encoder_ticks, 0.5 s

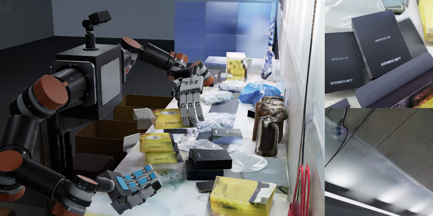R joints 127 -30 40 62 -46 78 121, 432 -483 253, 80 32 51, 31 -95 10, 140, tips -102 -35 149, -164 -201 127, -133 -216 126, -104 -236 123. L joints -150 -69 -39 76 -112 -55 -110, 424 144 294, 18 19 -97, 55 -83 -6, 113, tips -103 39 146, -145 187 137, -108 191 140, -70 192 140. Camera 777 -1697 908, -24 92 -30, 97 25 0
3489,1702,2505,2755,1524,2939,3420,140,-102,-35,149,-164,-201,127,-133,-216,126,-104,-236,123,344,1266,1601,2911,779,1417,796,113,-103,39,146,-145,187,137,-108,191,140,-70,192,140

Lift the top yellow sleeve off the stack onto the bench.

3462,1743,2548,2715,1482,2974,3396,142,-102,-35,149,-163,-200,128,-133,-216,126,-104,-235,124,344,1265,1601,2911,779,1417,796,111,-103,40,146,-146,188,137,-109,192,140,-70,191,140
